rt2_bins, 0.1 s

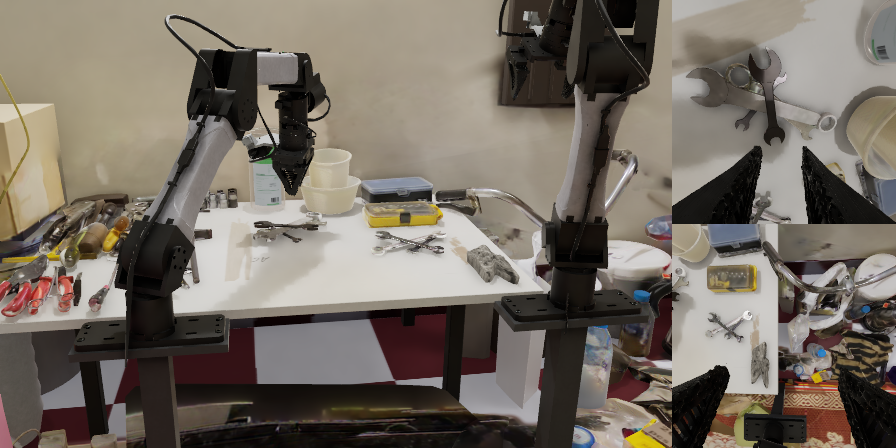R 272 -356 310, 44 2 -90, -2 -100 -3, 94. L 455 76 105, 20 0 -98, 92 -34 18, 37. Camera -845 166 456, 94 -13 -32, -14 -99 0

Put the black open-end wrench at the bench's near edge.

0 128 128 128 128 128 128 0 128 127 126 128 129 130 155
